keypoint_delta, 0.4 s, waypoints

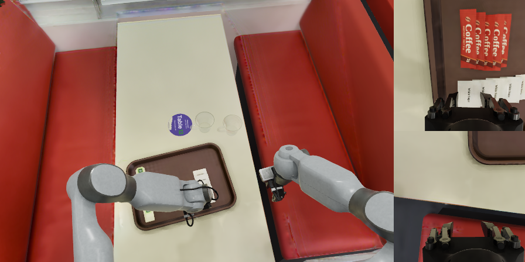R 268 1214 417, 0 100 0, -27 0 96, 52. L 24 1287 424, 15 95 27, -25 -22 94, 42. Camera 1308, -1 87 50, 100 1 0

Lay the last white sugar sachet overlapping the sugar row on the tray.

R501500499498501497496499506 L500500501497497510504502489
